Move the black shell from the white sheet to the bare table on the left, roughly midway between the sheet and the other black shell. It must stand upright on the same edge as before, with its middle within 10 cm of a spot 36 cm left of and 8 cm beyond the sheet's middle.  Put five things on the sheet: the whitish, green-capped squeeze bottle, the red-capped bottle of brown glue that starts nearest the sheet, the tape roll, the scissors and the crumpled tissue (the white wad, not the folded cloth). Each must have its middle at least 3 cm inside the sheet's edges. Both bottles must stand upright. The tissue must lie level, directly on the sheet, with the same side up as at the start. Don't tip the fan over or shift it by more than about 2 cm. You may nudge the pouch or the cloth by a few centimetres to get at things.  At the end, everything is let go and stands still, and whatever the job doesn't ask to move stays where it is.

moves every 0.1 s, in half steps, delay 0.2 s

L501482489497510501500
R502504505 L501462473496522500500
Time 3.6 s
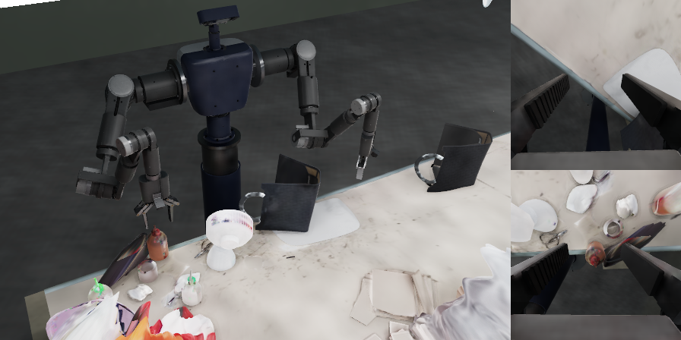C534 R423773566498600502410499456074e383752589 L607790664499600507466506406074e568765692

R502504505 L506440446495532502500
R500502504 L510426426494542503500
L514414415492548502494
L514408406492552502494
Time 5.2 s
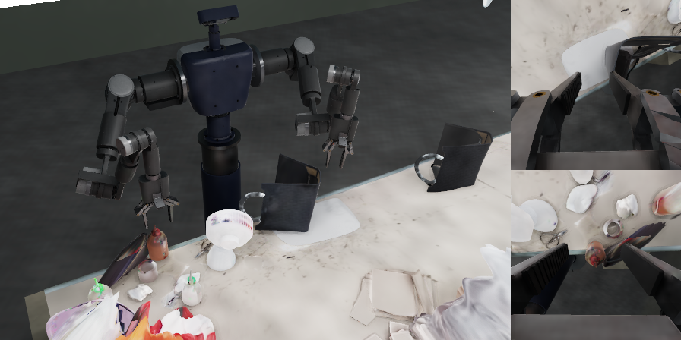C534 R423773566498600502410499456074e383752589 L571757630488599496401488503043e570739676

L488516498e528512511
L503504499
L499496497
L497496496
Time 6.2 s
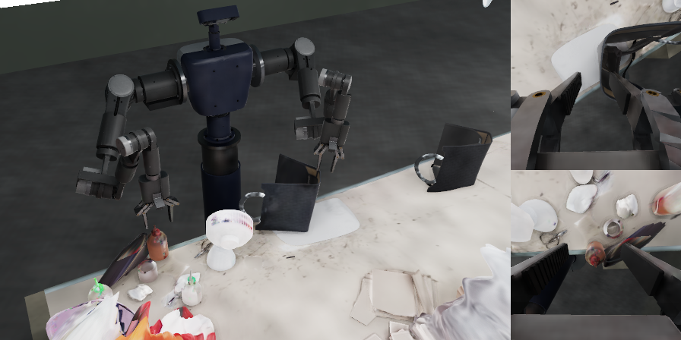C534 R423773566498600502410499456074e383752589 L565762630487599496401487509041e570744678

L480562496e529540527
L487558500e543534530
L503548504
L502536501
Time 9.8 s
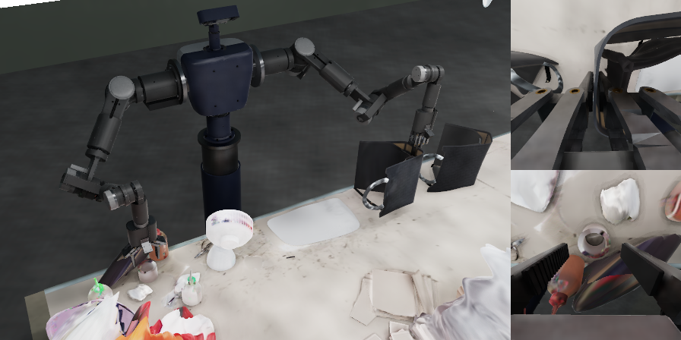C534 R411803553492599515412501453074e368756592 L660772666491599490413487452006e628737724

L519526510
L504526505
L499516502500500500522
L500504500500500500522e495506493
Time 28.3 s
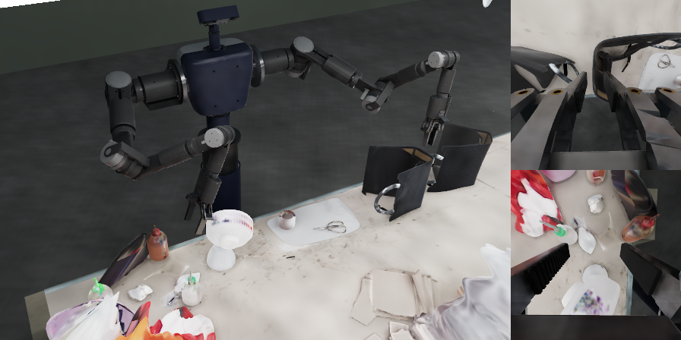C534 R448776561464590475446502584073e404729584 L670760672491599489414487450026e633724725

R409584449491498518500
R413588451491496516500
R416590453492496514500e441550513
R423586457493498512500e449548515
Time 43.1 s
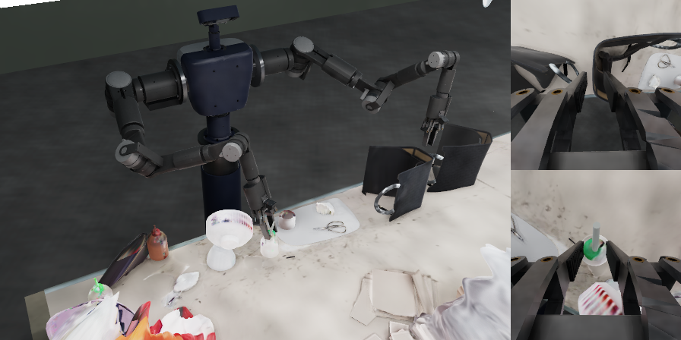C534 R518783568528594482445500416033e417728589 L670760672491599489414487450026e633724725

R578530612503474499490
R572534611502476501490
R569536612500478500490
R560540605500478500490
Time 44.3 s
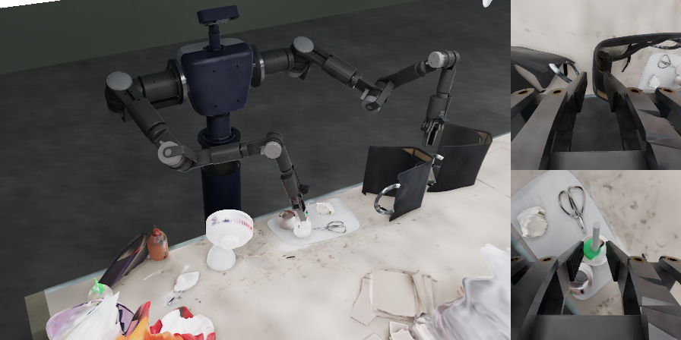C534 R547801611533594493480500402033e440737609 L670760672491599489414487450026e633724725

R500500500500500500507
hold
hold
R495484502
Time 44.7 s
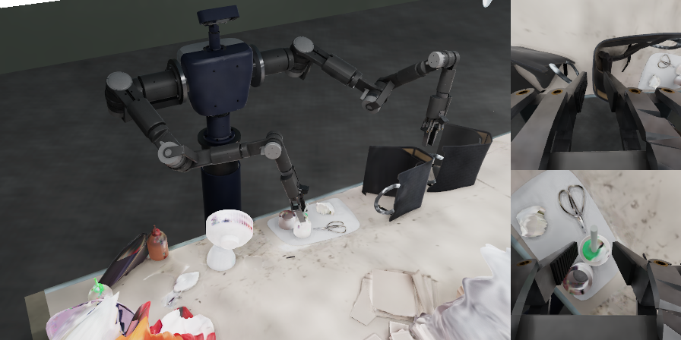C534 R547801611533594494480500402052e440737609 L670760672491599489414487450026e633724725

R487466502
R481444501
R477428501
R468442496499498502500
R458460493500498504500
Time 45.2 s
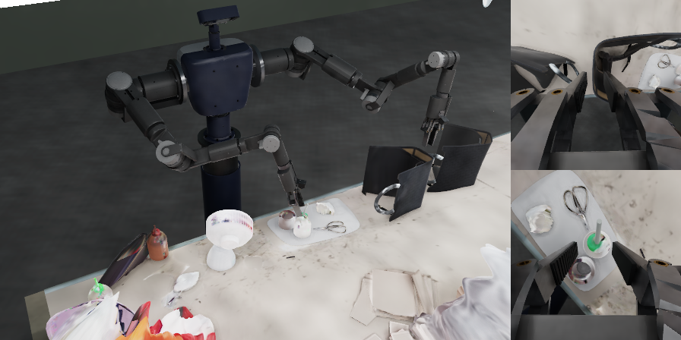C534 R544794613532594494480500402052e438736607 L670760672491599489414487450026e633724725

R425474487501496507500
R399480482501494510500
R383482476501494510500
R377482475500494509500
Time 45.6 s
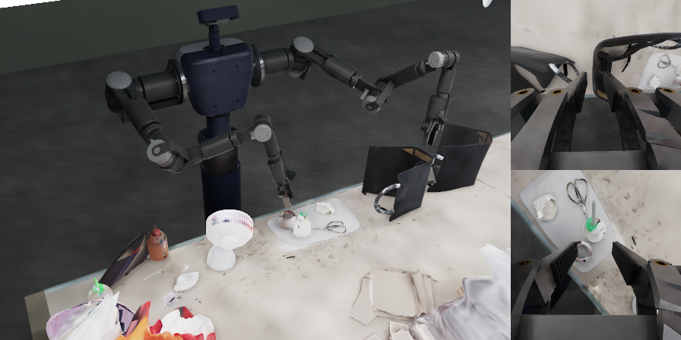C534 R531786612528596496483500401052e432733601 L670760672491599489414487450026e633724725

R372482472499494511500
R371482474501494512500
R371480474501492514500
R371478474500492516500
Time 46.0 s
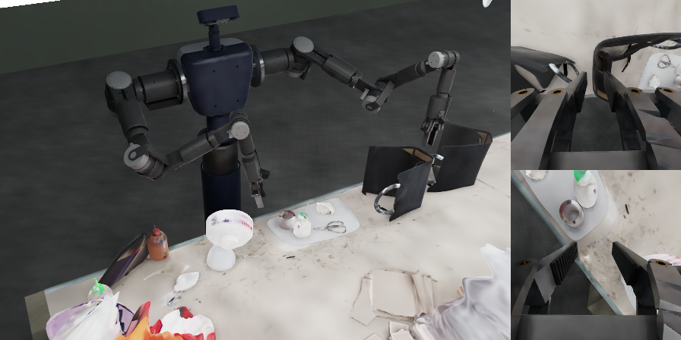C534 R504782609520598498489500401052e417733591 L670760672491599489414487450026e633724725

R374476473500490521500
R375476471500488525500
R376476465498484533500
R377480459497480544500
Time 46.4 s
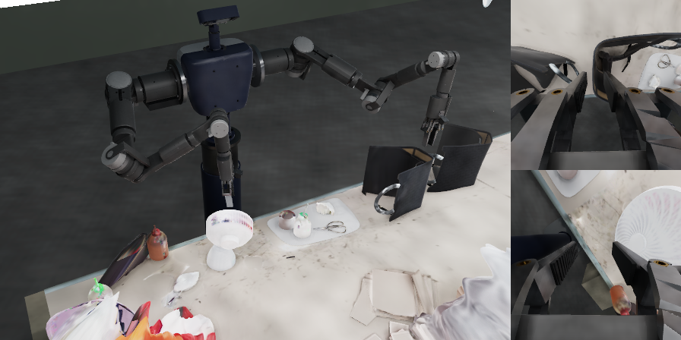C534 R477778604506600500497501400052e404730585 L670760672491599489414487450026e633724725

R383492451496480546500
R384504445494482545500
R383514446494486536500e464500492
R381520447495488531500e447506489
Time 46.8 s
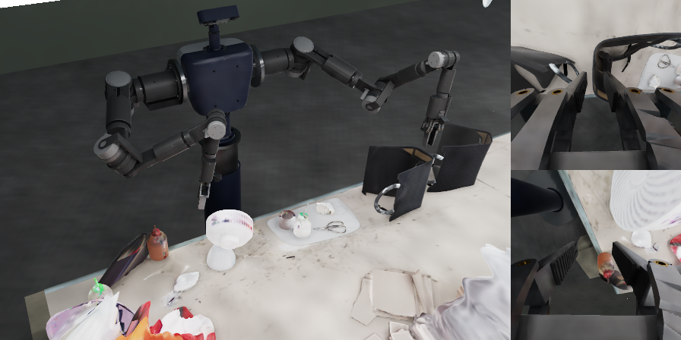C534 R451775596475597497513500401052e399723581 L670760672491599489414487450026e633724725

R397524456496492525500
R411522463496494520500
R439524479497496514500
R467526489499498506500
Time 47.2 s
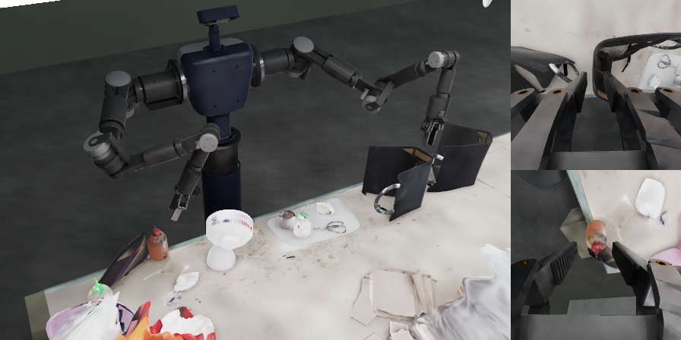C534 R428778585456589490521500402052e390722580 L670760672491599489414487450026e633724725

R486516497
R496504500
hold
hold
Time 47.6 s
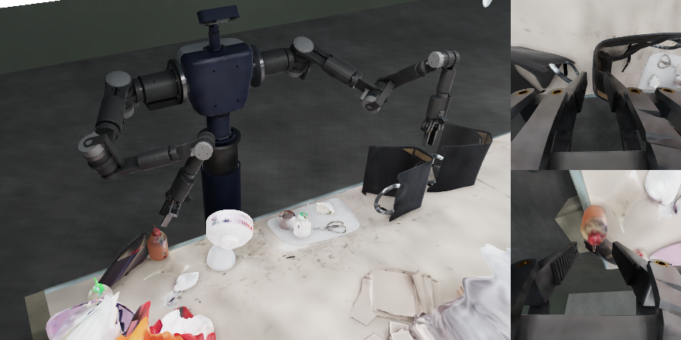C534 R422782583451587489523500403052e385724579 L670760672491599489414487450026e633724725

R488520498
R475540496
R471544496
R471546496
R477536497
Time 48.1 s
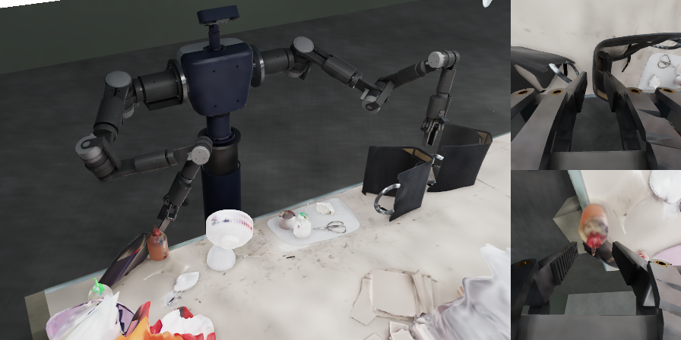C534 R419787582452587488523500403052e382726580 L670760672491599489414487450026e633724725

R483526498
R491512500500500500460
R496502500500500500460
R500500500500500500460
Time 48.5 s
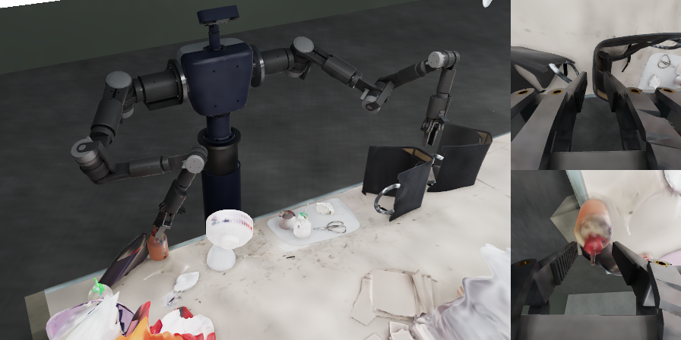C534 R415794581452587488523500403047e377728580 L670760672491599489414487450026e633724725

R500500500500500500472
R500500500500500500472
R500500500499500502472
R519490510
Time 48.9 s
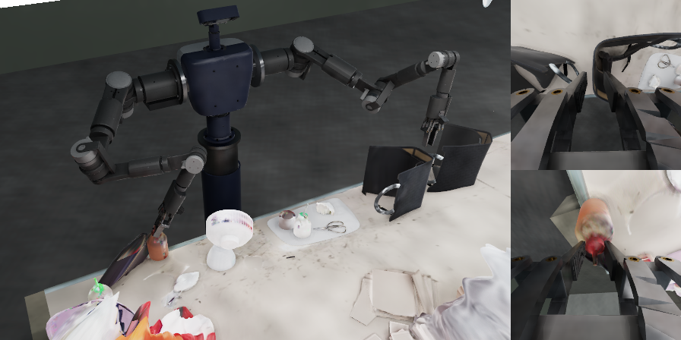C534 R415794581452587488523500403029e378728580 L670760672491599489414487450026e633724725

R537480520
R568464534501516498490
R589454546501534498490
R609450554501546498490
R618448559500554500490
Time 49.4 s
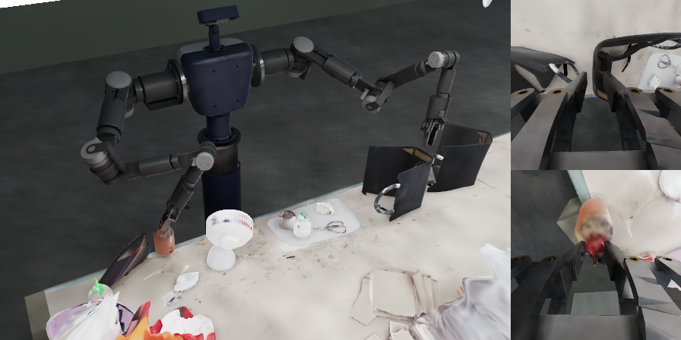C534 R423789586450586493513500401029e388729581 L670760672491599489414487450026e633724725

R622450561501560498490
R624454560501564498490
R623456559503566499490
R621460558503566499490
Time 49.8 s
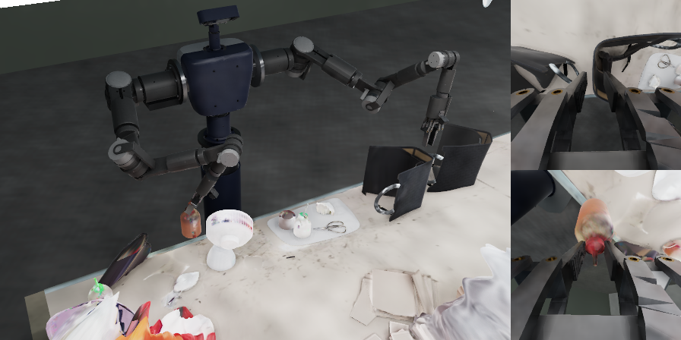C534 R447779598452586515469499405029e411728587 L670760672491599489414487450026e633724725

R622464556503564499490
R625464558503564499490
R625468556501566498490
R625470554501564498490
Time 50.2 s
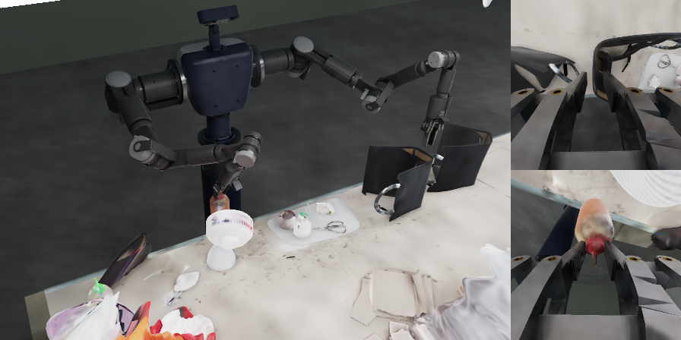C534 R473771609466586537426500433029e428724594 L670760672491599489414487450026e633724725

R626476552501564498490
R628478553501566498490
R627488550503564499490
R628494549503564499490
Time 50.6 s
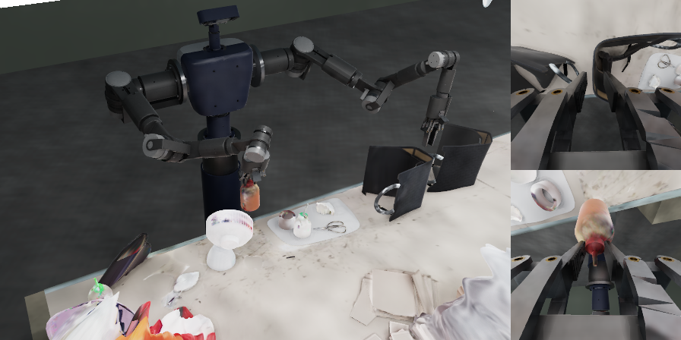C534 R501766619490587548402500480029e438722601 L670760672491599489414487450026e633724725

R626506545501564498490
R623518541501564498490
R619540537501564498490
R614558534501562498490
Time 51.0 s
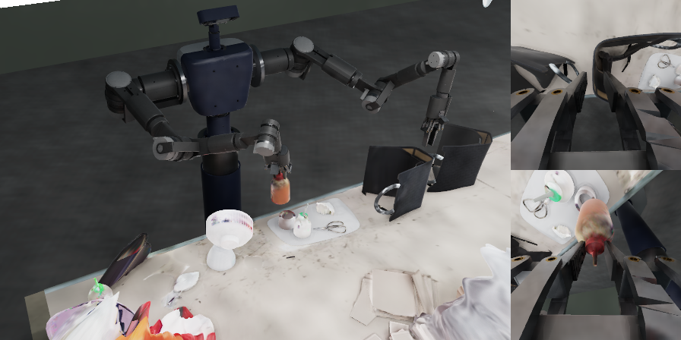C534 R529766627516587547405501532029e444725608 L670760672491599489414487450026e633724725

R584584525502552501490e498556529
R558600520502540501490e489558521
R527588510500520500490
R507568508
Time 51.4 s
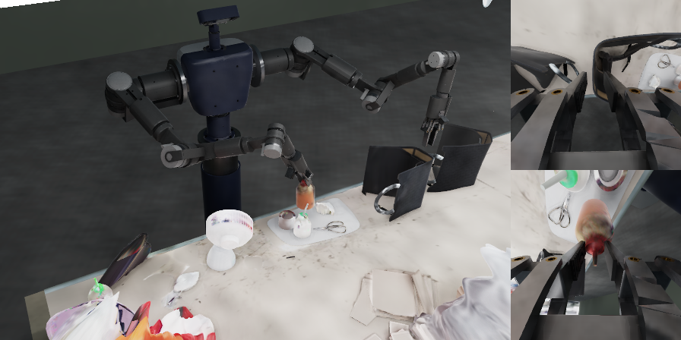C534 R551779632536586536428501569029e446735615 L670760672491599489414487450026e633724725

R499550506
R498534504
R499516502499500502522e496494491
R499504502499500502522e496488486
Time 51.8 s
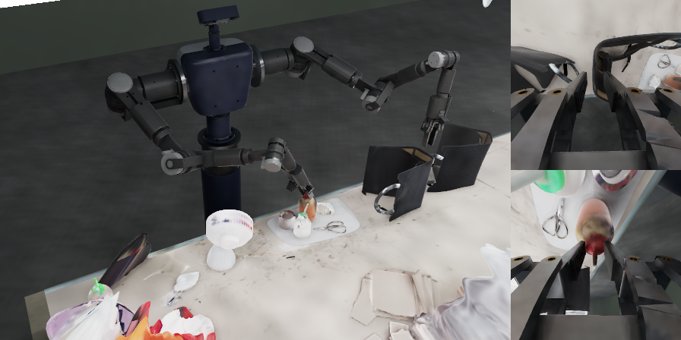C534 R553793633538586534432501573029e444742617 L670760672491599489414487450026e633724725

R497502496499498502520
R498500499500500500507
hold
hold
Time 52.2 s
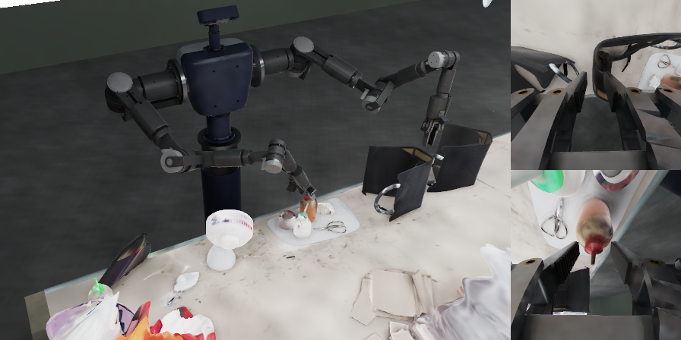C534 R553793633538586534432501573048e444741616 L670760672491599489414487450026e633724725

hold
hold
R494478494
R486456488
R481436481
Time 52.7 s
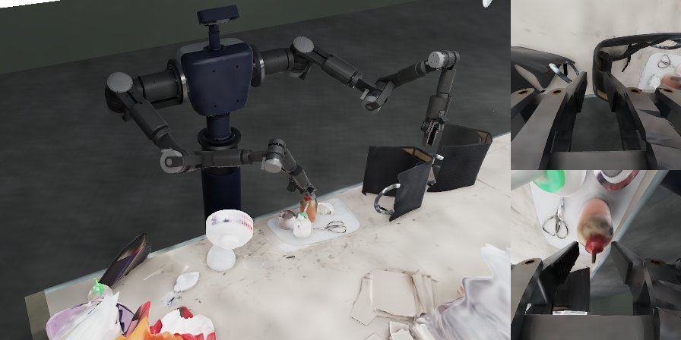C534 R553792633538586534432501573048e443741615 L670760672491599489414487450026e633724725

R479424475
R485438478
R489454483
R494476490e493478483
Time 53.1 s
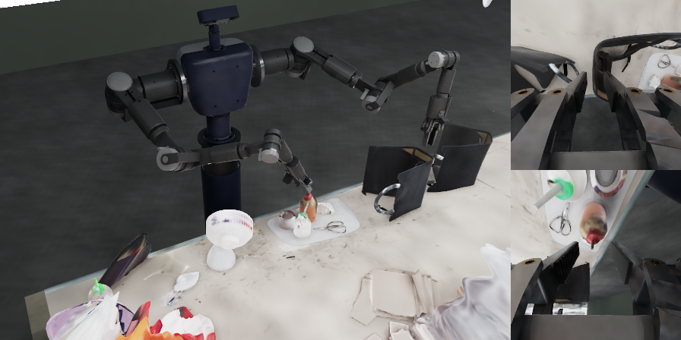C534 R548780630537586534432501573048e442737612 L670760672491599489414487450026e633724725

R500492496e495486488
R498500495
hold
hold
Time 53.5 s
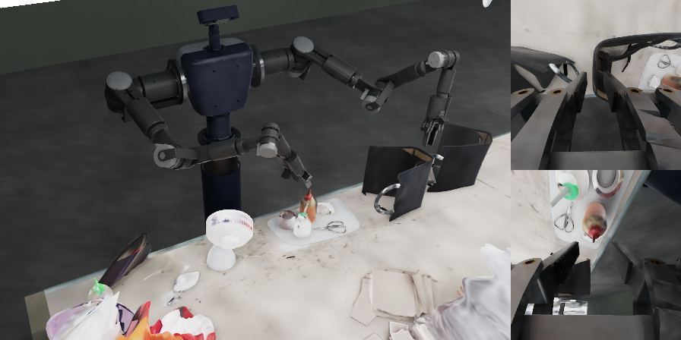C534 R547775629538586534432501573048e441734609 L670760672491599489414487450026e633724725

hold
hold
hold
hold
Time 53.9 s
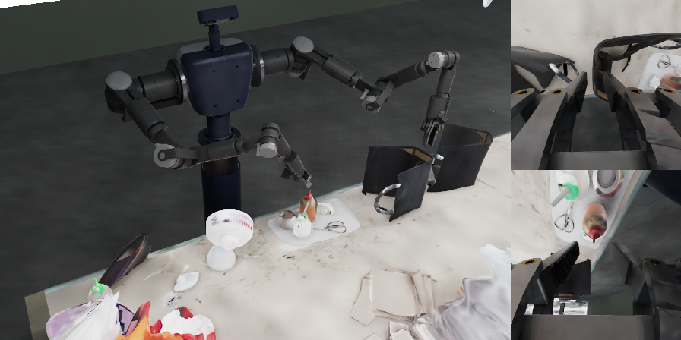C534 R547775628538586534432501573048e441734609 L670760672491599489414487450026e633724725

hold
hold
hold
hold
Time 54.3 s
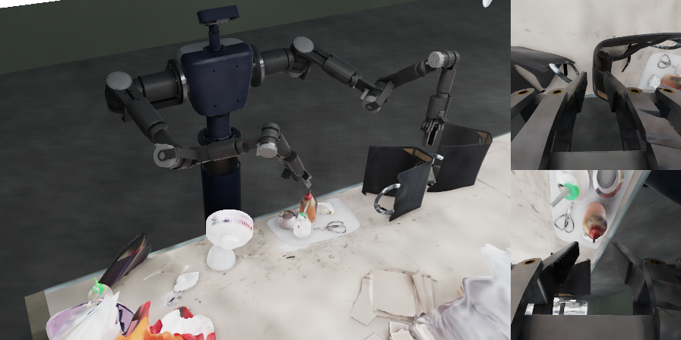C534 R547775628538586534432501573048e441734609 L670760672491599489414487450026e633724725

hold
hold
hold
hold
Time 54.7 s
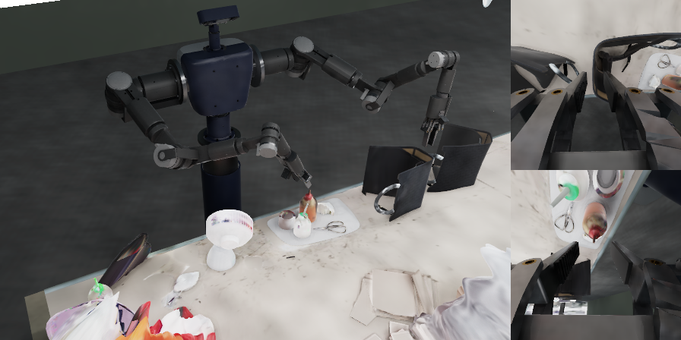C534 R547775628538586534432501573048e441734609 L670760672491599489414487450026e633724725

done
